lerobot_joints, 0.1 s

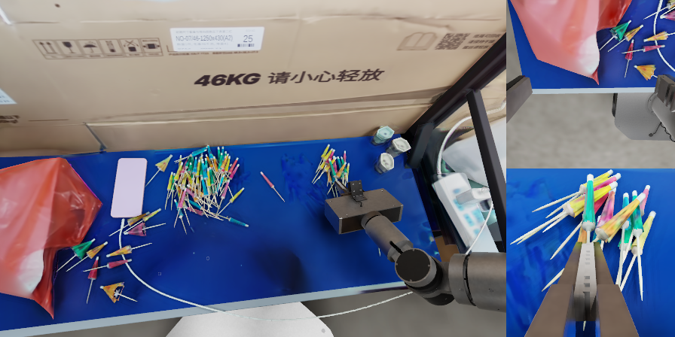R joints 148 -78 -42 63 -8 -44 -49, 525 -238 41, 75 11 -65, 14 -99 0, 0. L joints -127 -59 131 -114 -52 116 -56, 386 447 280, 2 1 -100, 3 -100 0, 78. Camera 281 56 772, 38 -10 -92, -8 -99 8
{"right_j1.pos": 148.3, "right_j2.pos": -78.2, "right_j3.pos": -42.3, "right_j4.pos": 63.5, "right_j5.pos": -7.5, "right_j6.pos": -44.1, "right_j7.pos": -49.1, "right_grip.pos": 0, "left_j1.pos": -127.4, "left_j2.pos": -58.6, "left_j3.pos": 131.5, "left_j4.pos": -114.3, "left_j5.pos": -51.6, "left_j6.pos": 116.1, "left_j7.pos": -55.5, "left_grip.pos": 99}

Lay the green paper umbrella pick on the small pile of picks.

{"right_j1.pos": 148.3, "right_j2.pos": -78.2, "right_j3.pos": -42.3, "right_j4.pos": 63.4, "right_j5.pos": -7.5, "right_j6.pos": -44.1, "right_j7.pos": -49.1, "right_grip.pos": 0, "left_j1.pos": -127.4, "left_j2.pos": -58.6, "left_j3.pos": 131.5, "left_j4.pos": -114.3, "left_j5.pos": -51.6, "left_j6.pos": 116.1, "left_j7.pos": -55.5, "left_grip.pos": 99}
